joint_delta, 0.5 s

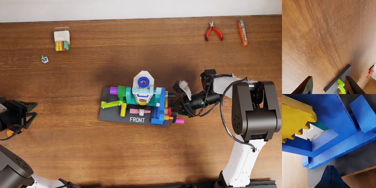R joints 1 123 65 -48 -59 -59, 301 -100 29, -15 86 -49, 70 -26 -67, 0. L joints 46 101 64 -48 43 -20, 305 402 94, 53 -44 -72, 70 -26 67, 38. Camera 33 35 906, 36 -2 -93, -4 -100 1

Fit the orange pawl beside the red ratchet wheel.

L560591644385392351501
